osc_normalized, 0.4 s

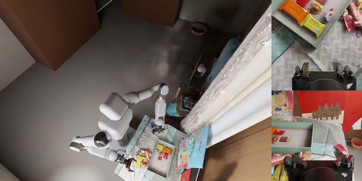R 302 -214 163, 81 10 -57, 13 -99 1, 88. L 341 209 107, 5 -18 -98, -74 -67 8, 61. Camera 367 -347 1858, -25 47 -84, 88 47 0

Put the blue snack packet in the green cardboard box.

[0.000, 0.000, 0.000, 0.000, 0.000, 0.000, -1.00, -0.389, 0.508, -0.066, 0.177, 0.098, 0.420, -0.41]
